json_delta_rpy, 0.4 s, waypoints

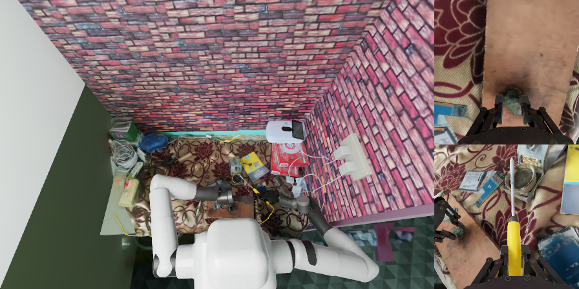R 302 -209 91, 41 72 -57, 60 -68 -42, 16. L 252 -42 38, 1 -17 -99, -100 2 -1, 22. Camera 46 36 1285, 45 -1 -89, -6 -100 -2

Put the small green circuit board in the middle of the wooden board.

{"right": {"position": {"x": -0.1, "y": -0.1, "z": 0.0}, "grip": 0.00}, "left": {"position": {"x": -3.6, "y": -0.1, "z": -8.8}, "rotation": {"roll": 0.0, "pitch": 0.2, "yaw": 0.3}, "grip": 0.48}}
